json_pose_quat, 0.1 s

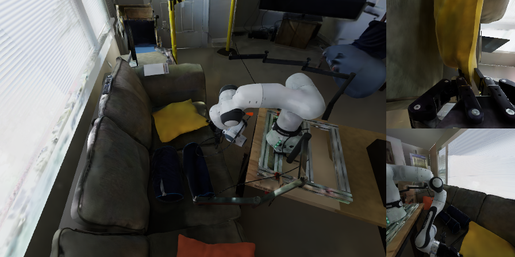R 484 -206 289, 92 -38 -11, 12 2 99, 23. Camera 225 790 1360, 24 -62 -75, -93 -36 0
{"arm": {"position": [0.484, -0.206, 0.289], "rotation": [0.567, 0.604, 0.434, 0.355], "gripper": 0.023}}

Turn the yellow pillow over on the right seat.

{"arm": {"position": [0.496, -0.204, 0.269], "rotation": [0.561, 0.602, 0.441, 0.358], "gripper": 0.063}}
